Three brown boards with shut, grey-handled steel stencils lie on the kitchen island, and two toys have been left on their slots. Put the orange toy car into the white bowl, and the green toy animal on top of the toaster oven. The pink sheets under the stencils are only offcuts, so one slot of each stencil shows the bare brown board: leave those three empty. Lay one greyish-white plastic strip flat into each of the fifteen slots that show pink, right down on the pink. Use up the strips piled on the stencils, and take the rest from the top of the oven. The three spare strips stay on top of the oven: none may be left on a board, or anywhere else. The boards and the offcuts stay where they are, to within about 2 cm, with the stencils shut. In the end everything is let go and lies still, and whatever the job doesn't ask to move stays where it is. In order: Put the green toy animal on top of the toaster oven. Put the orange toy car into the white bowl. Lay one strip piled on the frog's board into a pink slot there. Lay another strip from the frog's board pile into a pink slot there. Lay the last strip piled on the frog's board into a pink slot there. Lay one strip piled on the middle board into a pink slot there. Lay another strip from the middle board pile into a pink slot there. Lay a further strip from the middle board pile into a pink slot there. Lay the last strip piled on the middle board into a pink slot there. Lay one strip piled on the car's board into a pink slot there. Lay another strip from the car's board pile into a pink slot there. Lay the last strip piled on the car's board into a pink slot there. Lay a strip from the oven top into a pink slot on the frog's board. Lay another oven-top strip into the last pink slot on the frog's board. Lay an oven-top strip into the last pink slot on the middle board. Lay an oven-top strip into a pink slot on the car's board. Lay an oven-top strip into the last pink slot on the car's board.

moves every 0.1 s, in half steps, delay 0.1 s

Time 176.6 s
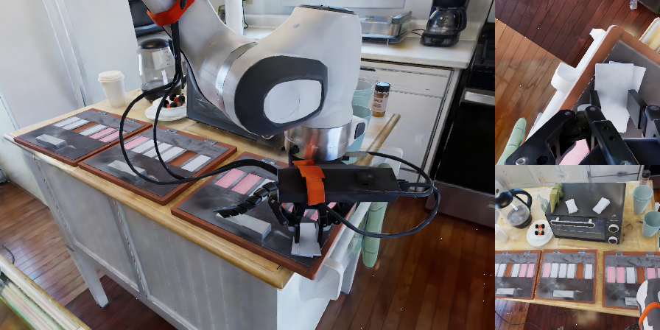C531 R524596349500600500400500503033e438457316

hold
hold
hold
R498486499500506500467
R497470501500512500490
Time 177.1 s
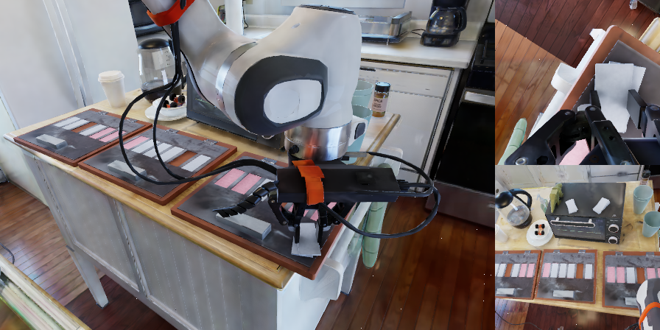C531 R524596348500600500400500504033e438456317

R499454527500526500490
R502440556502536501490
R501446583501544503490
R499456601501548504490
R503474602501548504490
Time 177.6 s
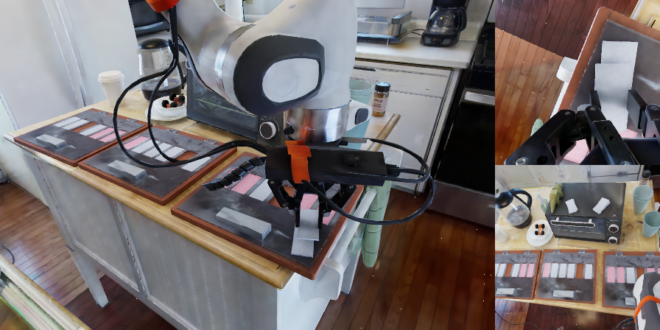C531 R524591355502600500402502522034e436455320

R509486592502544505490
R511494572502538505490
R512508553502532507490
R514518541502526507490
R514526534504522508490
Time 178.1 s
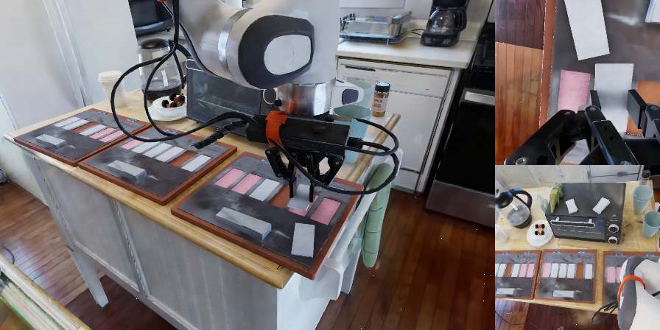C531 R524589368503600499410503543034e436454327

R512526532504518508490
R513524530504516506490
R512518527504512506490
R513518524504508506490
R513518519505504504490
